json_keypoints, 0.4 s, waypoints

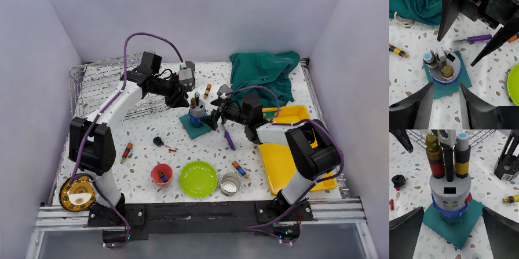R 370 -38 138, 50 85 -18, 86 -51 -1, 83. L 377 41 199, 11 -84 -52, -99 -14 0, 32. Camera -178 23 961, 49 -1 -87, -3 -100 0
{"right": {"points": [309.7, -139.2, 159.2, 325.4, -11.3, 138.0, 414.1, -63.8, 137.5]}, "left": {"points": [362.9, 141.9, 261.5, 350.8, 37.1, 198.6, 402.4, 44.2, 198.5]}}

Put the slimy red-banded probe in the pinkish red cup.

{"right": {"points": [317.6, -124.7, 155.7, 334.5, 3.1, 134.2, 423.2, -50.8, 134.0]}, "left": {"points": [365.6, 126.8, 255.0, 356.3, 21.4, 192.8, 407.3, 29.1, 193.5]}}
